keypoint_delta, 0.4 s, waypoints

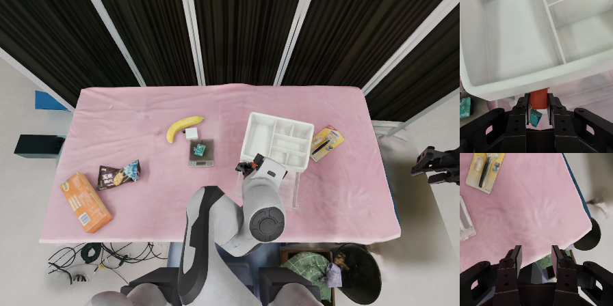R 483 490 134, 0 100 0, 88 1 -47, 35. L 80 679 208, 3 81 59, 87 28 -42, 20. Camera 839, 0 93 36, 100 0 0

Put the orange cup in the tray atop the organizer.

R500500500496500502504500498 L502497497478497505509511483
